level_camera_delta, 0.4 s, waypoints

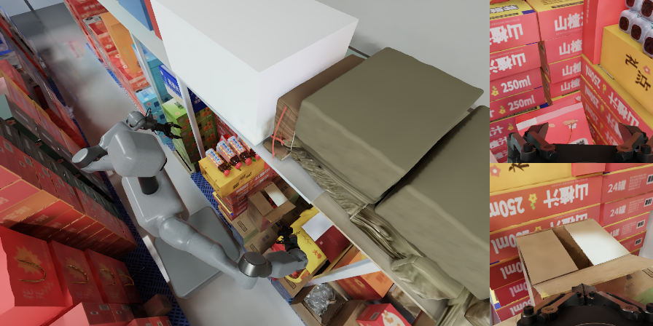R 211 1358 459, -16 54 82, 98 0 19, 0. L -429 1151 995, 80 57 17, 21 -1 -98, 89. Camera 1795, 0 84 55, 100 0 0

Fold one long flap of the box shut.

R510515487502502501500
